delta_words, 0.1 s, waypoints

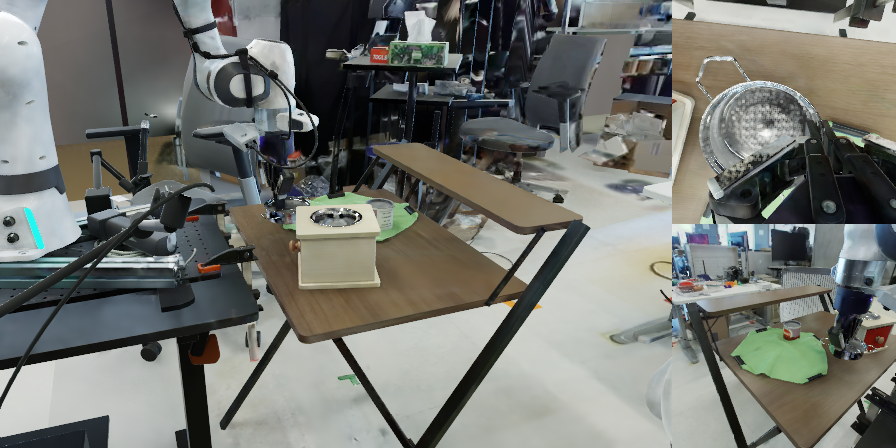R -126 413 1152, 1 100 0, -46 0 89, 7. Camera 486, 0 37 93, 100 0 0

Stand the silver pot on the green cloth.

R right 47 down 4 away 52 cw 1 close 7
